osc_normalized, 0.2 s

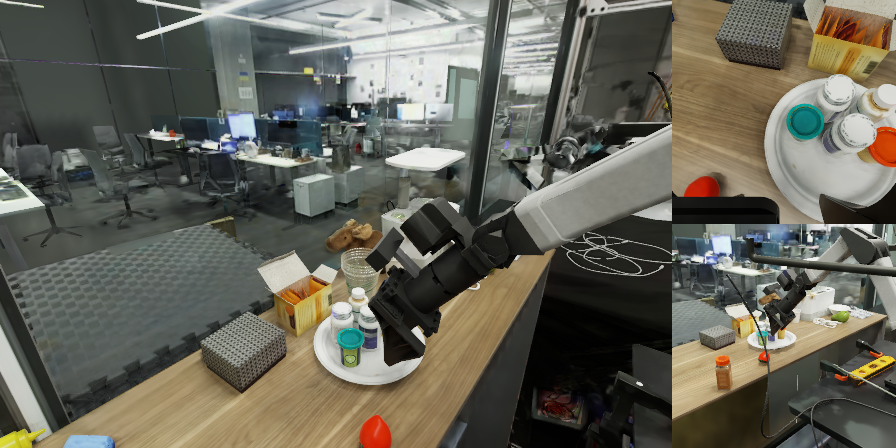R 511 42 96, 62 21 -75, 30 -95 -2, 71. Camera 300 416 472, 63 -69 -36, -75 -66 -2

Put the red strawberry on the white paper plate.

[-0.102, 0.124, -0.033, -0.008, 0.003, 0.011, -0.93]
